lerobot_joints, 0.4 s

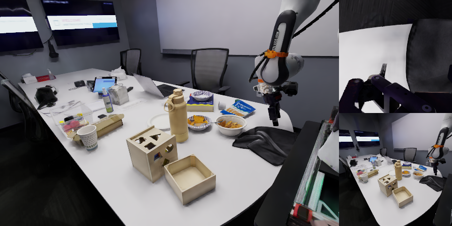R joints -39 31 -7 -143 -33 160 -24, 245 -295 44, -31 -5 -95, -17 99 0, 87. Camera 75 565 495, 67 -60 -43, -70 -71 -10
{"j1.pos": -38.9, "j2.pos": 30.7, "j3.pos": -7.5, "j4.pos": -142.7, "j5.pos": -32.9, "j6.pos": 160.4, "j7.pos": -23.9, "grip.pos": 100}

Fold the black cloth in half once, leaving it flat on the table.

{"j1.pos": -39.6, "j2.pos": 30.7, "j3.pos": -7.2, "j4.pos": -142.5, "j5.pos": -33.3, "j6.pos": 160.6, "j7.pos": -24.1, "grip.pos": 100}
